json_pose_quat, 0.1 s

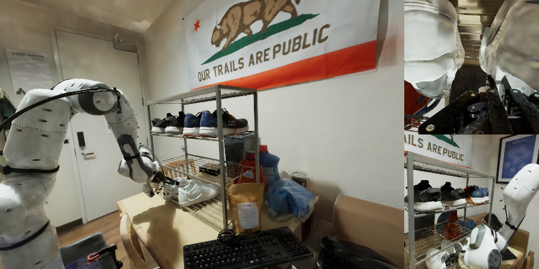R 600 169 121, 84 -15 -52, 12 99 -9, 11. Camera 86 -651 527, 67 73 -12, 73 -68 -7
{"arm": {"position": [0.600, 0.169, 0.121], "rotation": [0.485, 0.029, 0.871, -0.068], "gripper": 0.011}}

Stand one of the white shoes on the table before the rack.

{"arm": {"position": [0.581, 0.168, 0.144], "rotation": [0.497, 0.041, 0.864, -0.068], "gripper": 0.000}}
